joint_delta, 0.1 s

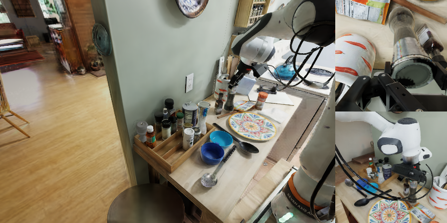R joints -8 12 -27 -118 29 140 -67, 545 -338 195, 31 2 -95, -17 98 -4, 63. Camera 29 536 644, 67 -48 -57, -59 -81 0

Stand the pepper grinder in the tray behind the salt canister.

R509369491441423453560459
